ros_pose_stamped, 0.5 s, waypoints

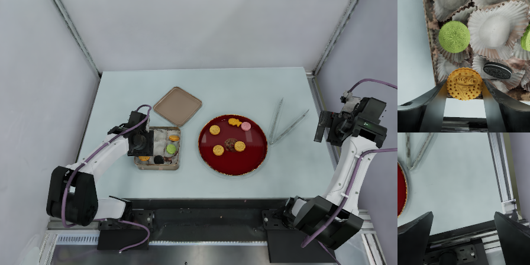R 225 -424 229, 55 -15 -82, -26 -97 0, 85. L 251 255 79, 37 4 -93, 1 -100 -4, 46. Camera -175 0 967, 51 3 -86, 1 -100 -3
right_pose: {position: {x: 0.2248, y: -0.4245, z: 0.2290}, orientation: {x: 0.947, y: -0.124, z: 0.295, w: 0.041}}
right_gripper: {position: 0.0850}
left_pose: {position: {x: 0.2506, y: 0.2551, z: 0.0788}, orientation: {x: -0.982, y: 0.001, z: -0.190, w: 0.018}}
left_gripper: {position: 0.0463}

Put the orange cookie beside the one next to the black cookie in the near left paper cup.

right_pose: {position: {x: 0.2246, y: -0.4246, z: 0.2288}, orientation: {x: 0.946, y: -0.125, z: 0.295, w: 0.040}}
left_pose: {position: {x: 0.2469, y: 0.2597, z: 0.0681}, orientation: {x: -0.979, y: 0.011, z: -0.205, w: 0.001}}
left_gripper: {position: 0.0355}
